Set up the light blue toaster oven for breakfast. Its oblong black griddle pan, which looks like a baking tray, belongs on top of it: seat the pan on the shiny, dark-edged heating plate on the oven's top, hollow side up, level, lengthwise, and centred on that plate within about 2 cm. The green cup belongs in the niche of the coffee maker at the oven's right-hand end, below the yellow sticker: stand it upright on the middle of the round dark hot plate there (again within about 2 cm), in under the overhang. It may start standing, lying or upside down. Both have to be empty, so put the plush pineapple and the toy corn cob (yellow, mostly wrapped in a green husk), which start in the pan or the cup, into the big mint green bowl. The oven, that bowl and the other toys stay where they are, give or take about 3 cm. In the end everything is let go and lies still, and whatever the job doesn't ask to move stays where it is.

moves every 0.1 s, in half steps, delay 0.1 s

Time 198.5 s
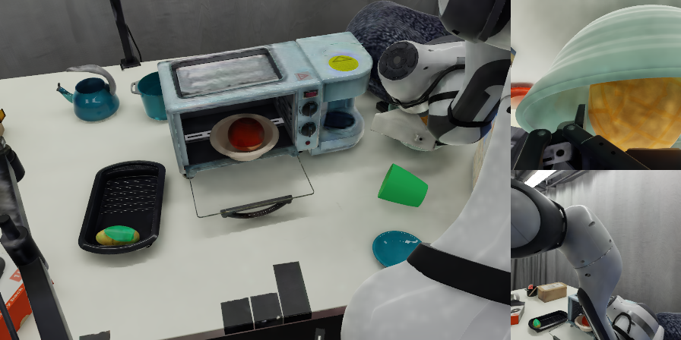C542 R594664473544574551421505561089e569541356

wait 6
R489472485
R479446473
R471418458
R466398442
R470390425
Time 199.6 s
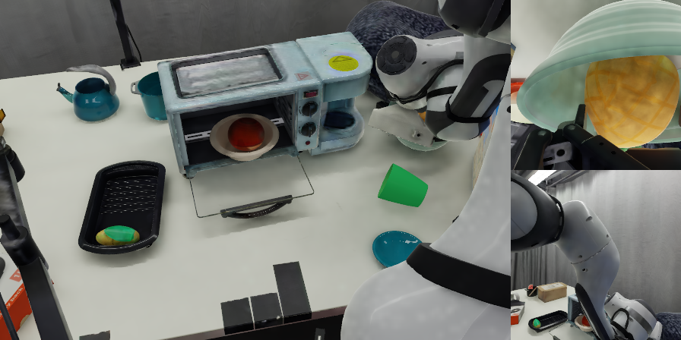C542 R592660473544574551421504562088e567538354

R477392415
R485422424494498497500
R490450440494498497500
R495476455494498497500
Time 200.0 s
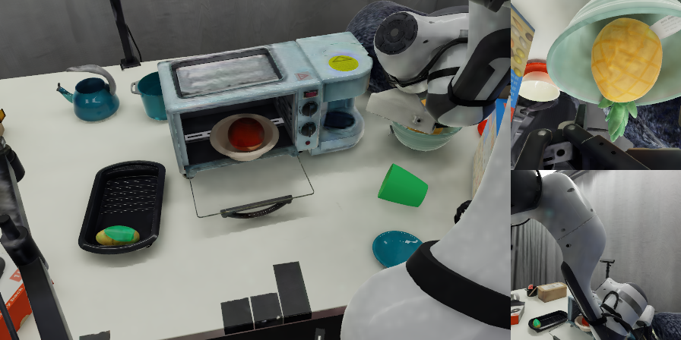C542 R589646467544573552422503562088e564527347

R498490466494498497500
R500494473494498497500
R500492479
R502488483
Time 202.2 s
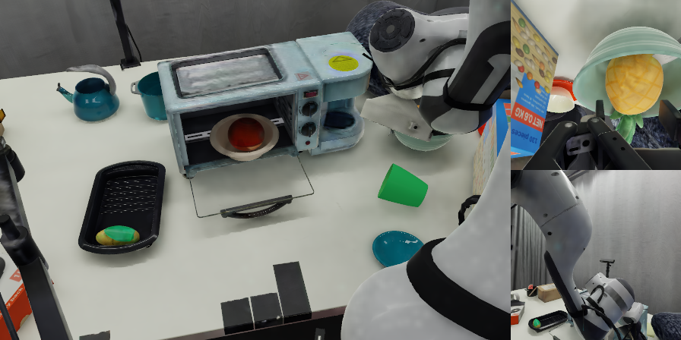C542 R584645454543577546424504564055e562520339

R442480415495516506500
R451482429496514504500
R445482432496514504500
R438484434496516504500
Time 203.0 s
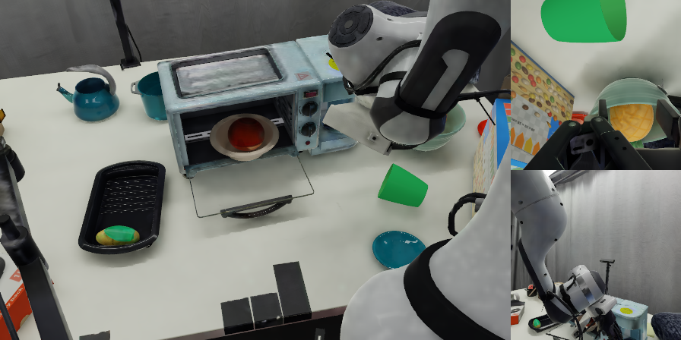C542 R566645436543584534433504574052e554512330

R424486450495514503500
R437486459496510502500
R436486461495512503500
R433488461496514504500
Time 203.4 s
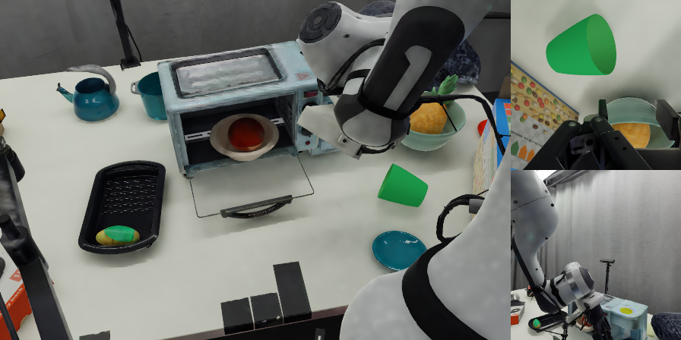C542 R556645430543586529437505578052e550510328

R423488460495516506500
R436488469497512503500
R433488470496514502500
R429488468495516503500
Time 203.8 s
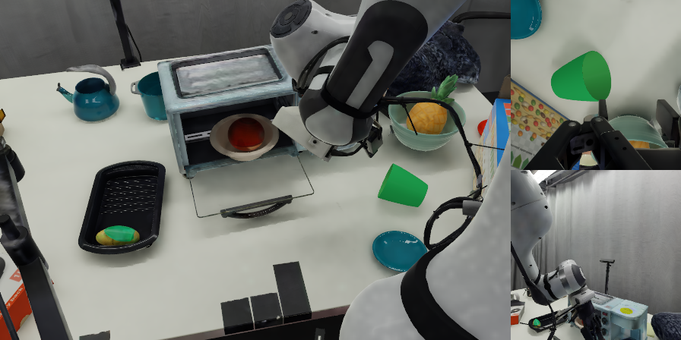C542 R545645425542588522442507581052e547509326

R419490468495518506500
R432488480499514504500
R431488484499516504500
R428490484499518504500
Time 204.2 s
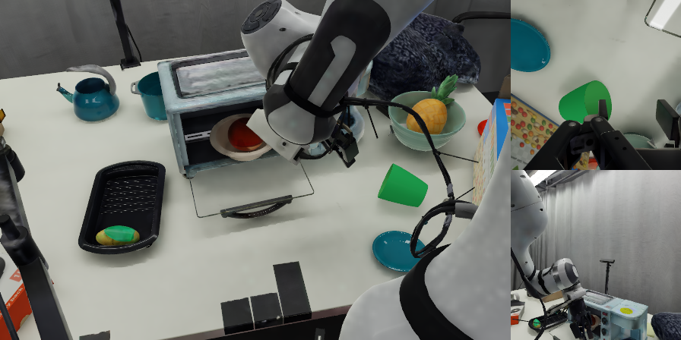C542 R534646418541590515447510584052e544509326

R417490482496520504500
R429492490499516504500
R423496490496518504500
R420502490495520506500
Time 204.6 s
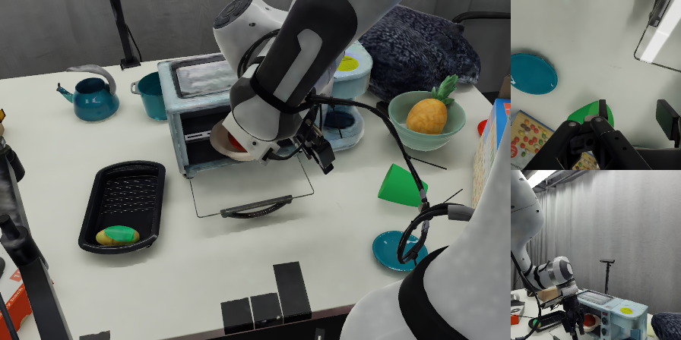C542 R524645413540591509452512587052e541509326

R409506488493522507500
R422506497497518506500
R419508494496518504500
R415508493495520506500
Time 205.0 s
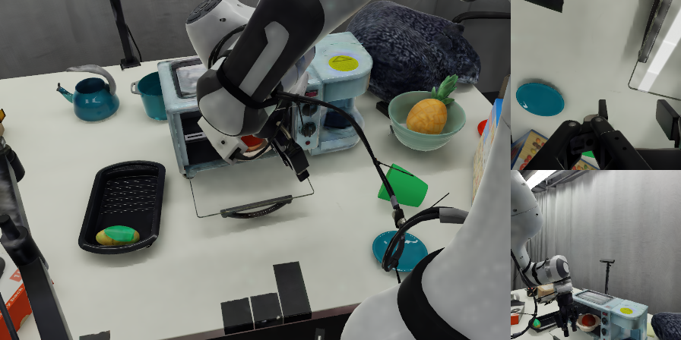C542 R513646409538593503458514590052e539510327

R405508490493522507500
R420506496495518506500
R419508497495520506500
R416510495493522507500
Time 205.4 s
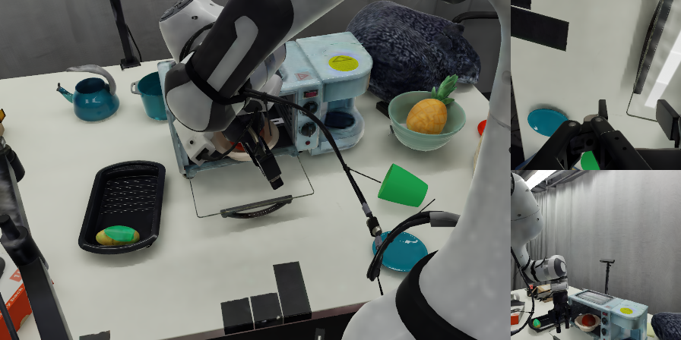C542 R501647405535594496464517592052e537512331

R405510492492524509500
R419508497495520506500
R416510497495520506500
R412510496492520506500
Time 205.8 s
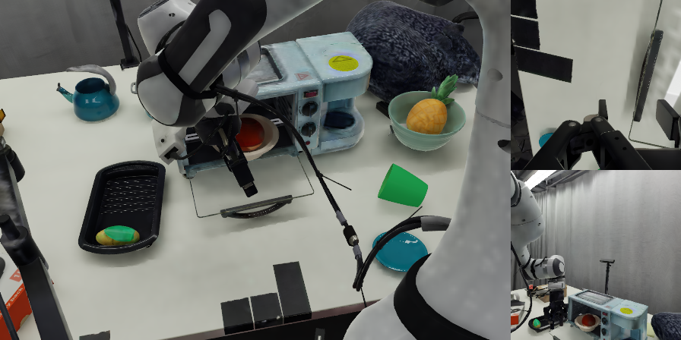C542 R489648401530595489471520593052e534516335

R403512494490522508500
R418510499493520505500
R415512502493520505500
R409514502492522506500
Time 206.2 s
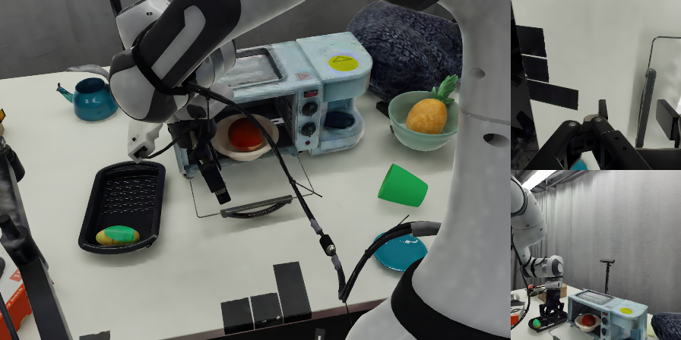C542 R477649397526595483476524594052e531519339

R400514501490524508500
R417512503492520506500
R414514506492520506500
R410514508490522508500
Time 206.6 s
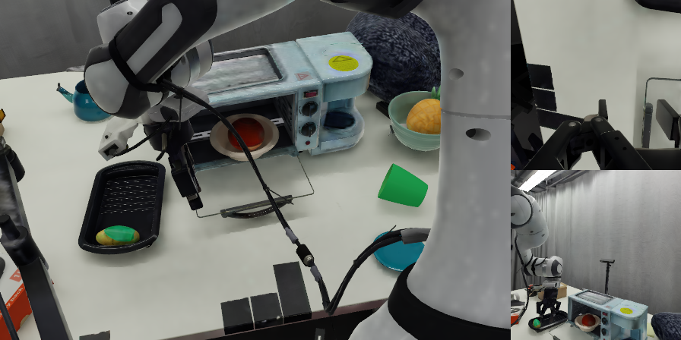C542 R466651395521595477481527594052e528523342

R400516507490524508500
R416514510492520506500
R413516510492520506500
R407516513490522508500
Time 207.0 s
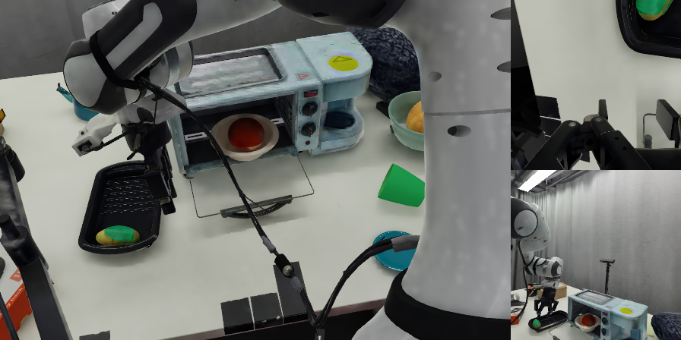C542 R454652394515594471486531594052e525528346

R402516514489524506500
R416516516490522505500
R423518517490520505500
R432516519493518505500
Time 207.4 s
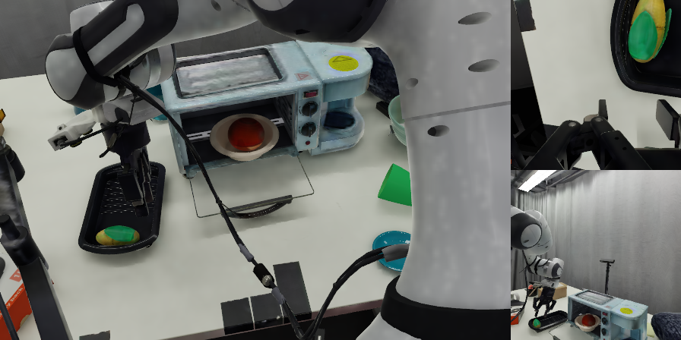C542 R443653393509593465491535593052e521534350

R437514519493516505500
R446512518495516503500
R453512517494514500500
R461510516496514499500
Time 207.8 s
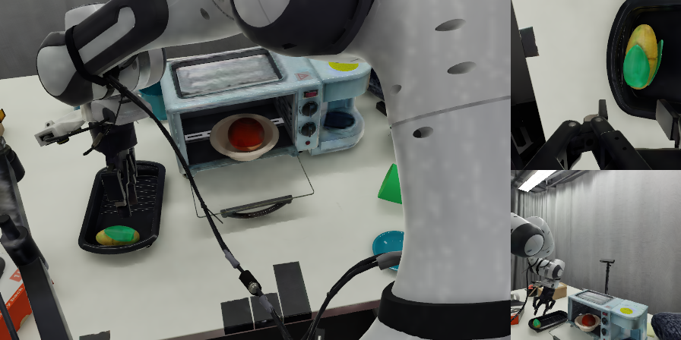C542 R434655393503592461494539592052e518540353

R464510516497512500500
R467510516497512500500
R470510516499512499500
R471510514499512499500
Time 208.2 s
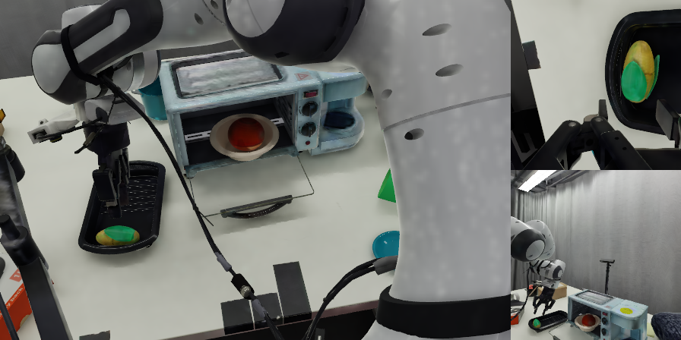C542 R431655393501592460495540591052e517543354

R477510514499510499500
R482508514498510496500
R488508513498510496500
R489506515500510497500
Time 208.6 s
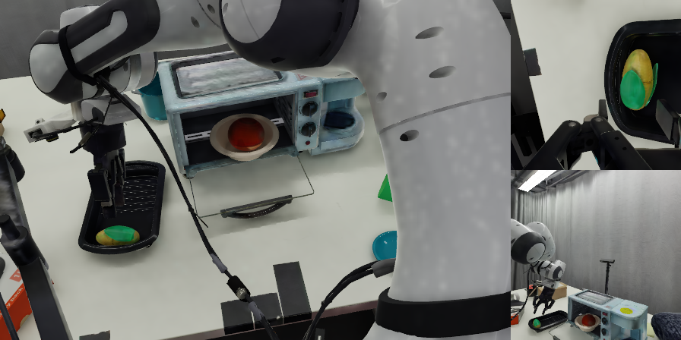C542 R429655394500591459496541591052e516544354

R491506513501508496500
R492506512501508496500
R493506510501506496500
R496508510
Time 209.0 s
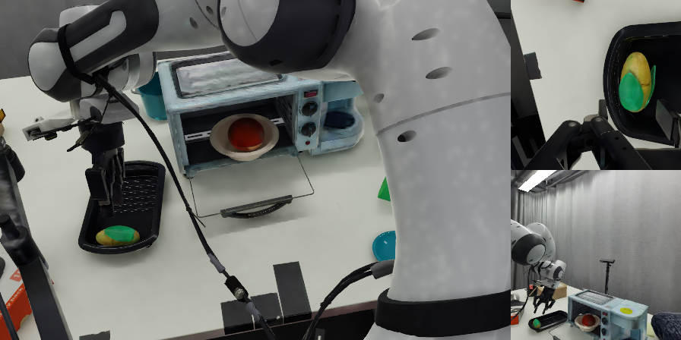C542 R428655394500591458498542591052e515545355

R500506508
R503504505
R503500503
hold
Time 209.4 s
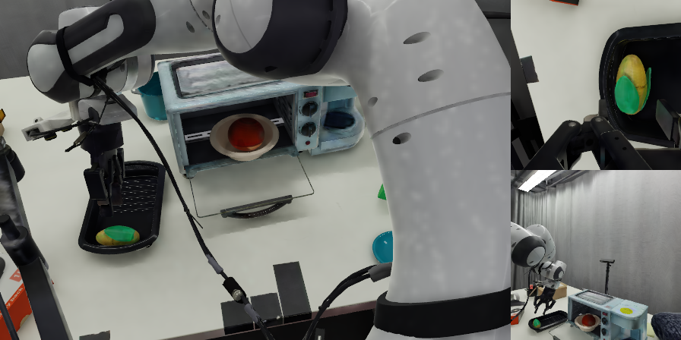C542 R427657395500591459500541591052e514547355

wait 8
R504528498503498500500
R505550497506498500500
R504568496508498500500
R500558497509498502500
R497554495507498504500
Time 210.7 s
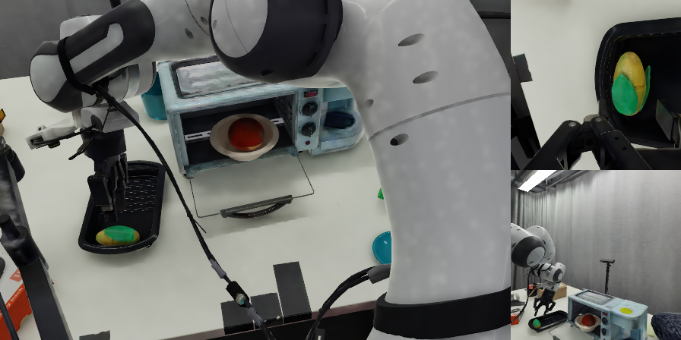C542 R428661395502592460500540592052e513547355

R497548495504498504500
R498544493
R495542493
R494538495
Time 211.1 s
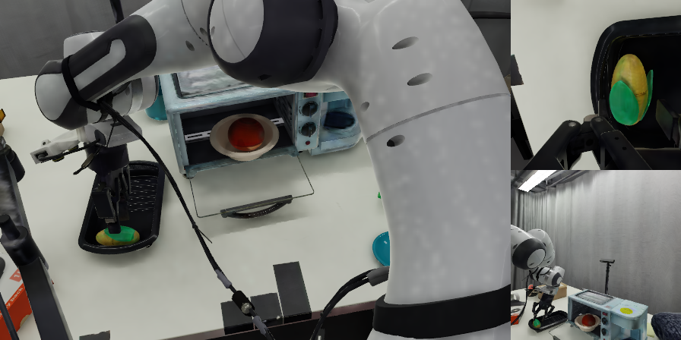C542 R429667393502592460500540592052e513549356

R494534495
R494532497504500504500
R496532496504500504500
R496532496
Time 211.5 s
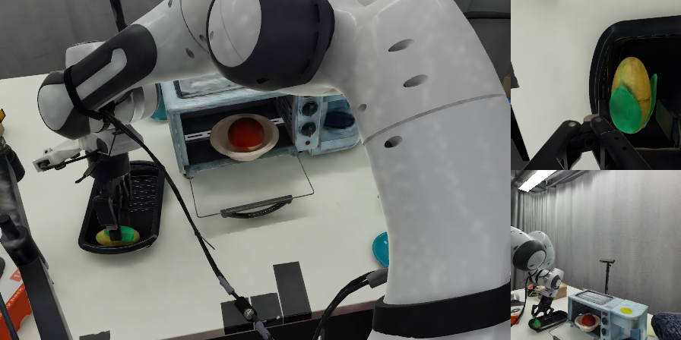C542 R429670392502592460500540592052e513550356

R494526497
R494520500
R493516502
R495514503
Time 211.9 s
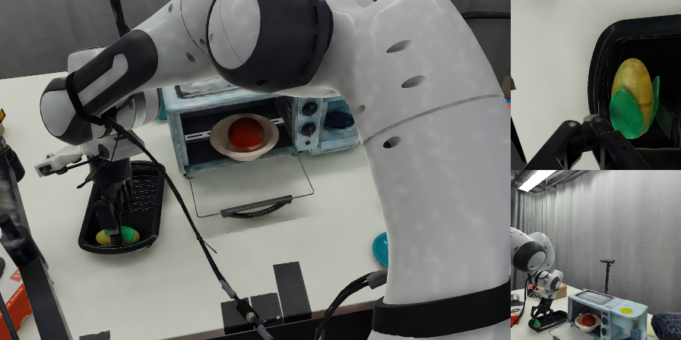C542 R429672391502592460500540592052e512551356

R495512503
R496512502
R499510499
R500506497
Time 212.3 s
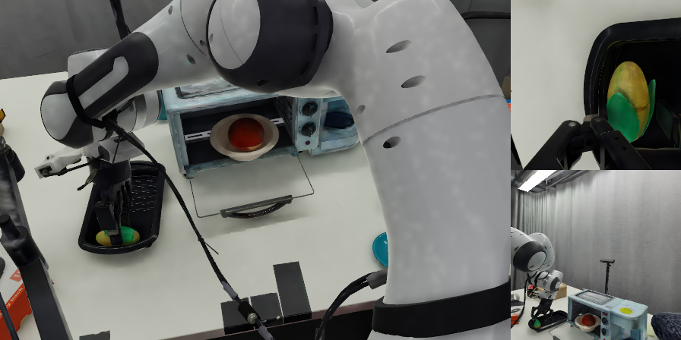C542 R428673392501592462499538592053e512551356

hold
hold
hold
R501498499500500500460
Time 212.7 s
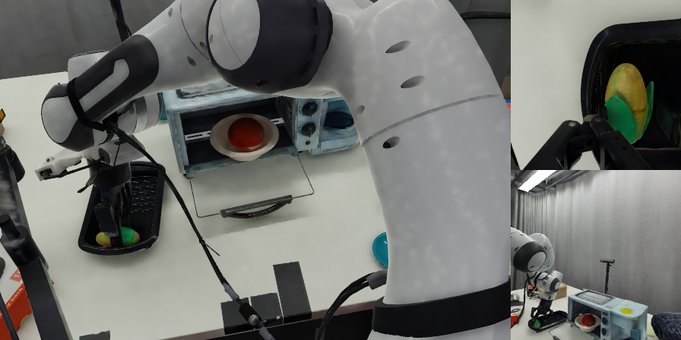C542 R428674392500593462499538593053e512551356

R501498499500500500460
R500500500500500500460
R504506501500500500461
R504506501500500500463
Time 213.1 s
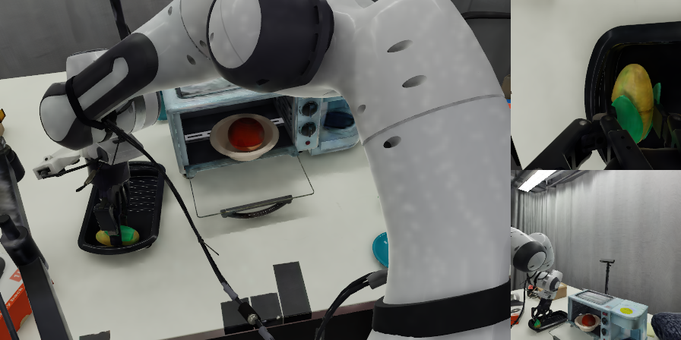C542 R427673391500593462499538593038e513551356

R504506501500500500463
R504506501500500500463
R504506501
R504506501
R503506500
R503504500
R503504500
R503504500
R503504500
R503504500
R503504500
R503504500
R503504500
R503504500
R503504500
R503504500
R503504500
R503504500
R503504500
R503468505
R502432510
R501398514
R498366514
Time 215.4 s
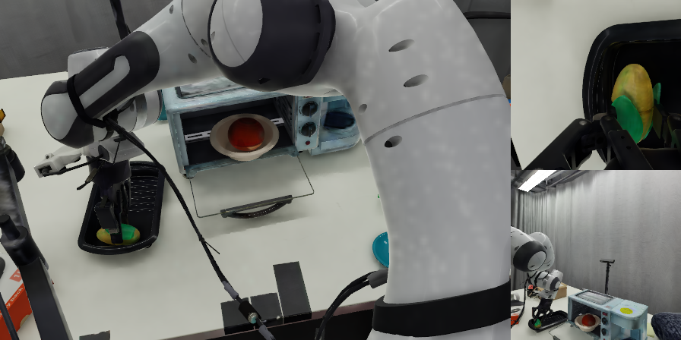C542 R428671393500593463499537593038e513550356

R499382507
R497410497
R495444490
R495464485493502499490
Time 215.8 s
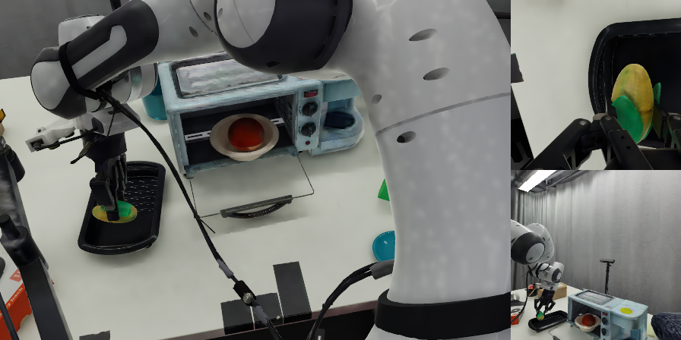C542 R428660396500594465498535594038e515544354

R495472485493502499490
R495472485493502499490
R494472489
R494476495
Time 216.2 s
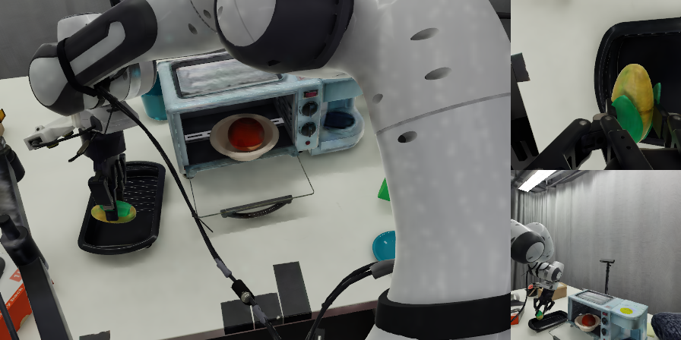C542 R428658394501593463499537593038e515544354

R494482500
R497492503
hold
R499504501
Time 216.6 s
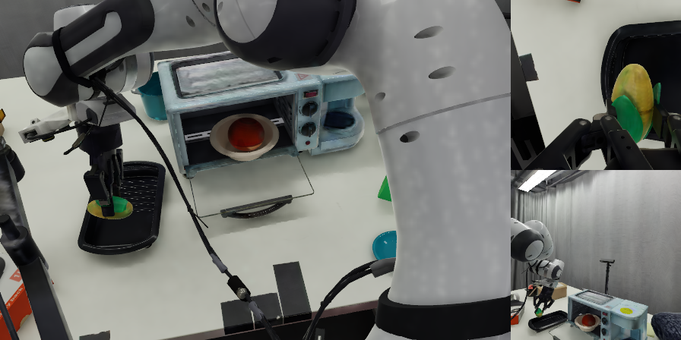C542 R428655394500593462499538593038e515543353

R499506501
R499506501
R499506501
R500506503
R500506503
R500504503
R499504501
R496502502
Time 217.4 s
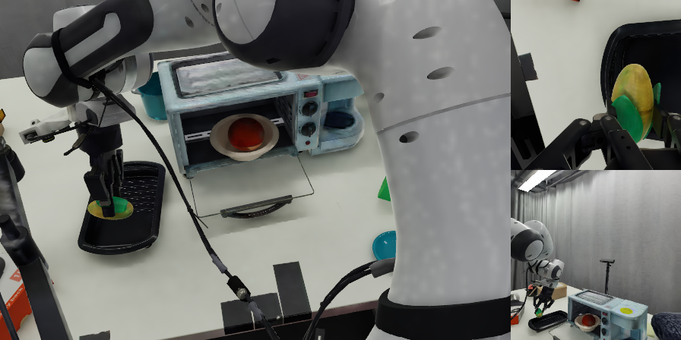C542 R428655394501593462500538593038e515542353

R496502502
R526494501
R555486504504500498490
R584476505505502497490
R578474500505500497490
R589470499508500497490
R595468496510498498490
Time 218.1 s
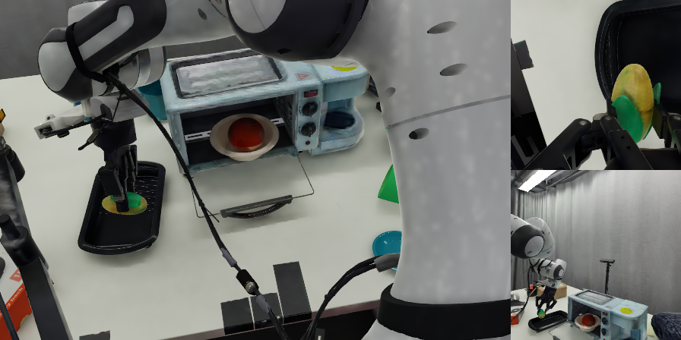C542 R435654396502593463503537593038e519539353

R603468496510498498490
R586474494508496500490
R589474497510496501490
R592476496511498499490
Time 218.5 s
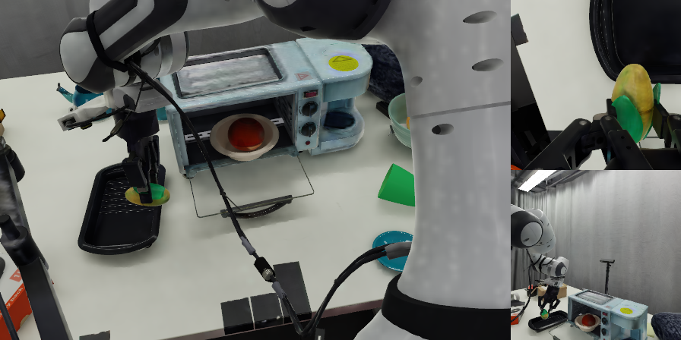C542 R447650398504594465504535594038e524533350

R602474500511498499490
R583478497508498500490
R586478500510498501490
R591480504510498501490
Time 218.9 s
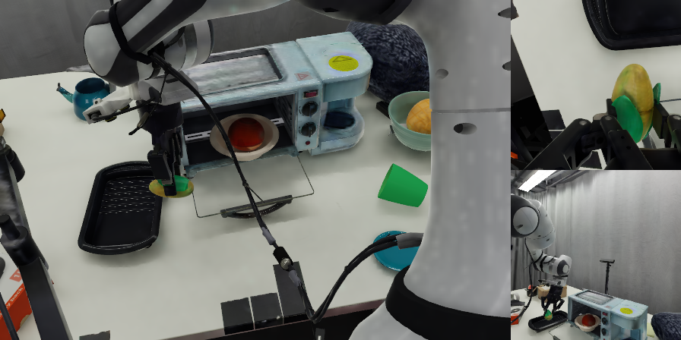C542 R459647401505595468506531595038e529526346

R601480507511496499490
R582482501510496501490
R582482504510496501490
R587482505511498502490
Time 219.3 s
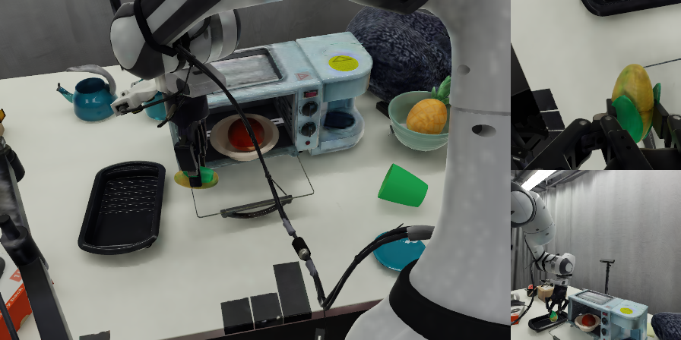C542 R469646404505596471508529596038e533522343

R595482510513498501490
R580484504510496501490
R581484506510496501490
R583484507510496501490
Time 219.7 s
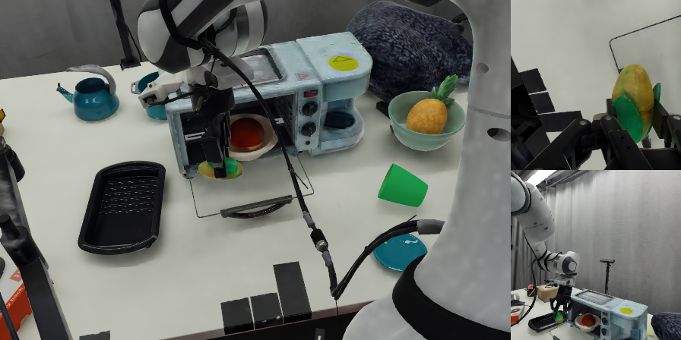C542 R481643408506597475509525596038e537518339

R593484511513498501490
R575486506510498501490
R578486506510498501490
R580484507510496501490
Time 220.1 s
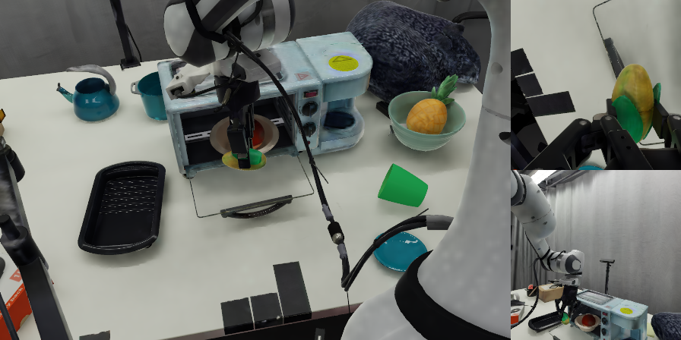C542 R491642412506597478511522597038e539516336

R591484512511496502490
R573488506510496501490
R575488506510496501490
R577488507511496502490
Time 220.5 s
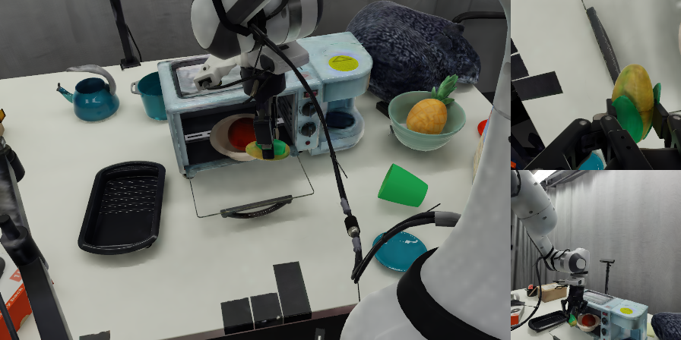C542 R502640416505598481512518598038e542514334

R588486512513496501490
R573488506510496501490
R575488506510496501490
R577488510510496501490
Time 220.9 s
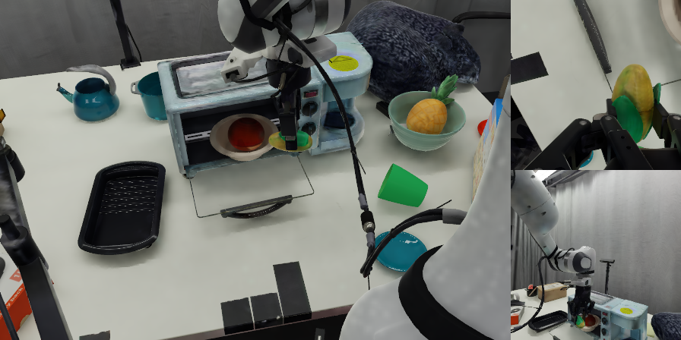C542 R513638421505599485513514598038e544512332

R587488514513496501490
R570492506510496501490
R571492508510496501490
R574492510511496499490
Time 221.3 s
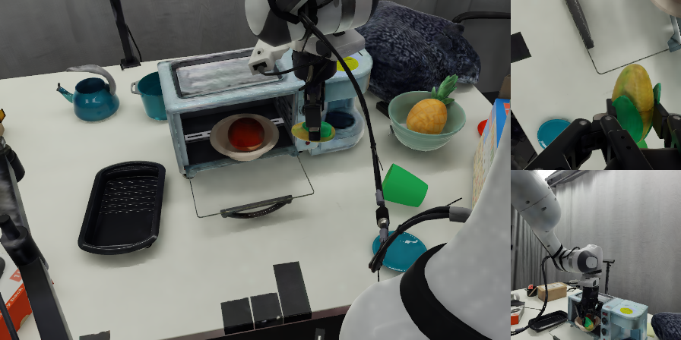C542 R524636425504599489514510598038e547512330

R583492515513496501490
R566494508510496501490
R570494509510496501490
R572496513511496499490
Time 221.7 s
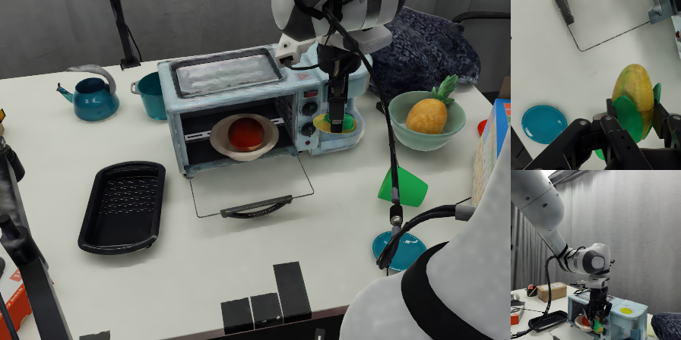C542 R534635430504600493516506599038e549511330

R580494521511496499490
R566496513508494500490
R566496519510494498490
R569498527511494499490
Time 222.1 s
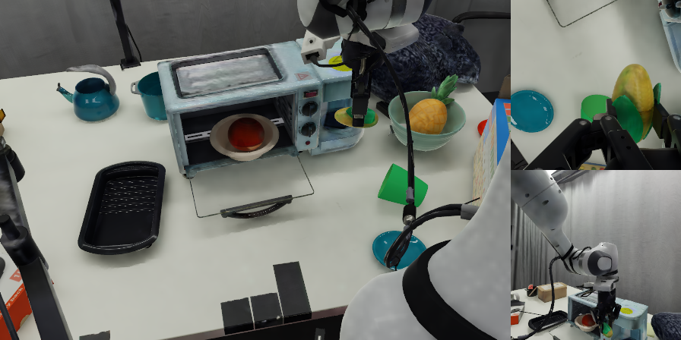C542 R545635433504600497517502598038e551512330

R578500535513496501490
R562504526510494501490
R564510531510494501490
R564516539510494501490
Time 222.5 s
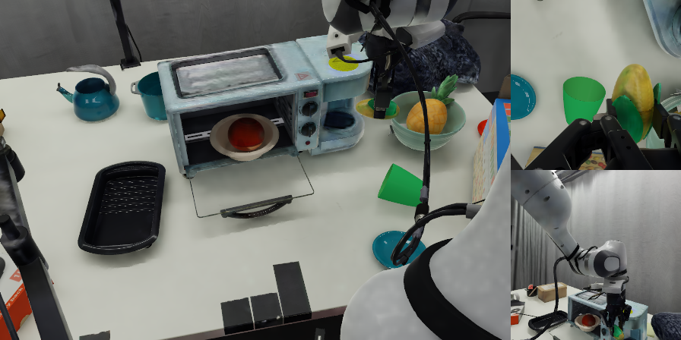C542 R557633438504600503518497598038e554512330

R573520547510496501490
R559518537507494501490
R560524541508494500490
R562526545510494501490
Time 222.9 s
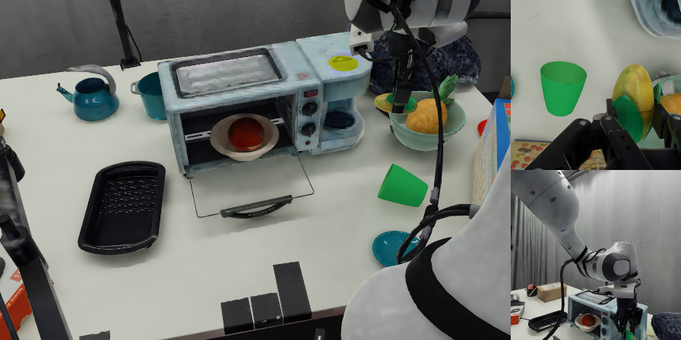C542 R565634443504600506520493598038e557514333

R566528549511494499490
R557526541510494501490
R550528537508494500490
R542526535508494500490
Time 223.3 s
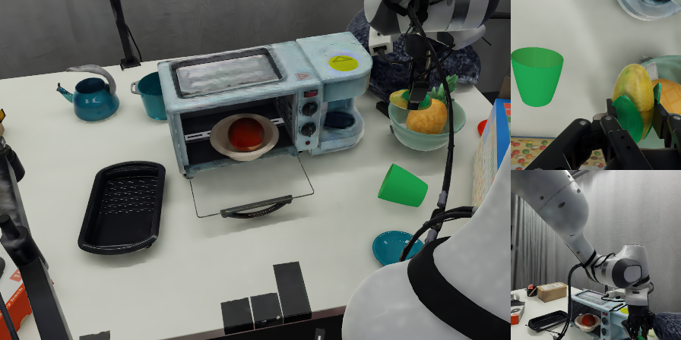C542 R575637450503599511520488597038e561517336

R536524532508494500490
R533522527506494500490
R528520523506492500490
R524518519506492500490
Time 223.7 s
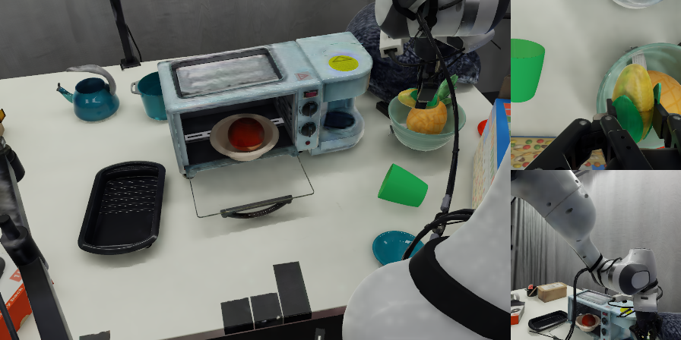C542 R580639454503599514521486597038e563520339

R521516516504492498490
R518516513504494498490
R518516513504494498490
R519516512504494498490
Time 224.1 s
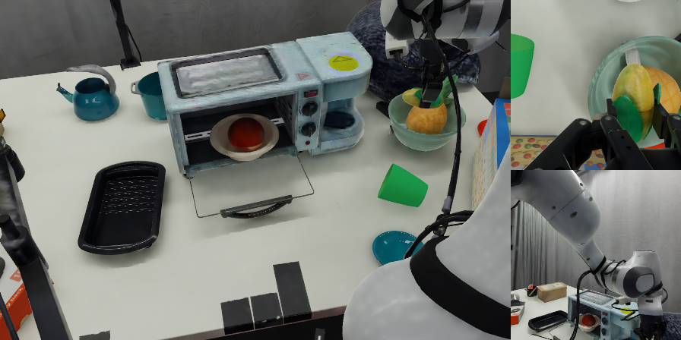C542 R582640456503599515521485597038e564522341

R516514509504492498490
R512512505504492498490
R507510504503492500490
R506508503503494500490
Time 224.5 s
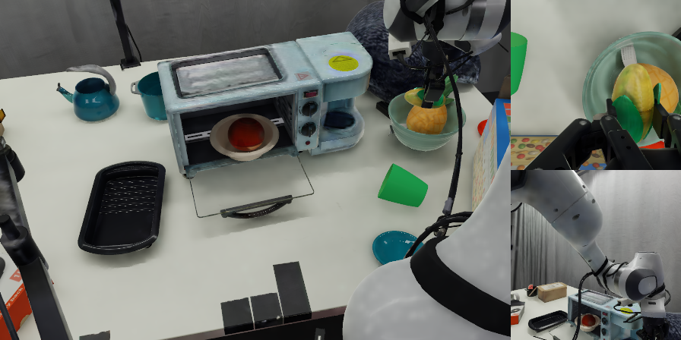C542 R584641457503599516521484596038e565523341

R504508501501494499490
R503508500501494499490
R503508500501494499490
R501506499
